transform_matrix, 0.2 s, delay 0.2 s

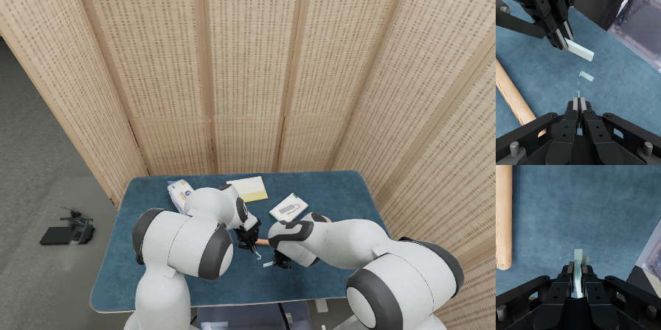R 316 -81 95, -8 36 -93, -98 -21 0, 7. L 371 14 95, -38 -38 -84, -72 69 1, 1. Camera -98 73 1154, 67 -3 -74, 0 -100 3
right matrix: 0.197 -0.977 -0.081 0.316 -0.907 -0.213 0.363 -0.081 -0.372 0.002 -0.928 0.095; gripper: 0.007
left matrix: -0.581 -0.720 -0.379 0.371 -0.609 0.694 -0.384 0.014 0.540 0.007 -0.842 0.095; gripper: 0.001

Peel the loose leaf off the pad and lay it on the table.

right matrix: 0.196 -0.977 -0.082 0.316 -0.907 -0.213 0.363 -0.081 -0.372 0.003 -0.928 0.095; gripper: 0.000
left matrix: -0.583 -0.718 -0.380 0.378 -0.607 0.696 -0.385 0.023 0.540 0.006 -0.841 0.100; gripper: 0.000
